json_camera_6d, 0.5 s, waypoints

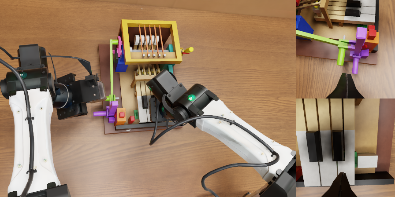R 36 37 812, -24 9 97, 97 -2 24, 0. L -159 3 707, 44 7 89, 21 96 -18, 0. Camera 860, 23 -28 -93
{"right": {"position": [0.036, 0.037, 0.812], "rotation": [-0.046, -0.995, 0.084, 0.970, -0.024, 0.242], "gripper": 0.000}, "left": {"position": [-0.159, 0.003, 0.707], "rotation": [0.872, -0.264, -0.412, 0.208, 0.962, -0.177], "gripper": 0.000}}

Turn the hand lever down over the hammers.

{"right": {"position": [0.037, 0.047, 0.825], "rotation": [-0.074, -0.990, 0.123, 0.968, -0.042, 0.247], "gripper": 0.000}, "left": {"position": [-0.133, -0.015, 0.702], "rotation": [0.729, -0.475, -0.493, 0.302, 0.870, -0.391], "gripper": 0.000}}
